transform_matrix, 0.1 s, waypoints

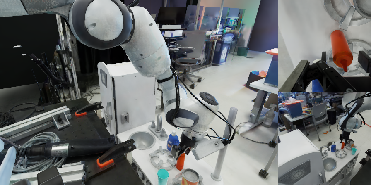R 658 -30 82, 0 25 -97, -100 1 0, 61. Camera 222 -418 647, 44 80 -41, 88 -48 0
matrix: -0.013 -1.000 0.000 0.658 -0.969 0.013 0.246 -0.030 -0.246 0.003 -0.969 0.082; gripper: 0.061

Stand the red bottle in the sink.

matrix: -0.009 -1.000 0.000 0.658 -0.971 0.009 0.241 -0.031 -0.241 0.002 -0.971 0.084; gripper: 0.022
